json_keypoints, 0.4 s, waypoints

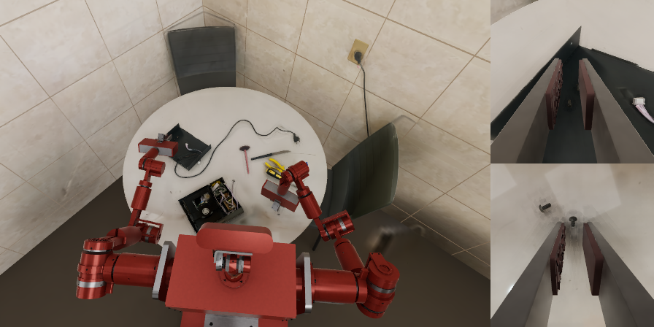R 376 -157 16, 1 0 -100, 44 90 1, 14. L 692 403 68, 85 -6 -52, -7 -100 1, 13. Camera -119 -17 1225, 51 2 -86, 7 -100 3
{"right": {"points": [375.6, -156.9, 135.7, 369.0, -171.8, 15.6, 384.0, -141.5, 15.8]}, "left": {"points": [589.8, 410.7, 130.9, 690.6, 386.8, 68.3, 692.9, 419.5, 68.1]}}

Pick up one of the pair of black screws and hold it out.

{"right": {"points": [375.7, -157.0, 132.1, 369.0, -172.2, 12.0, 384.2, -141.3, 12.2]}, "left": {"points": [588.0, 410.9, 124.8, 688.4, 387.7, 61.4, 690.7, 418.9, 61.3]}}
